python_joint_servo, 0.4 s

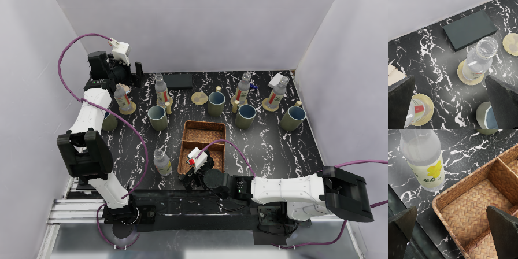R joints 79 81 37 23 28 9, 153 73 133, 62 71 -32, 76 -65 2, 90. L joints 7 103 92 -13 28 12, 529 307 249, 86 -36 -37, -38 -92 1, 90. Camera -98 44 853, 50 1 -86, 1 -100 -1
right.servo_j([1.380, 1.416, 0.652, 0.395, 0.485, 0.165])
right.gripper.move(0.090)
left.servo_j([0.125, 1.801, 1.604, -0.231, 0.485, 0.209])
left.gripper.move(0.090)

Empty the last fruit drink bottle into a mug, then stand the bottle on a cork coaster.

right.servo_j([1.377, 1.468, 0.706, 0.469, 0.378, 0.117])
right.gripper.move(0.091)
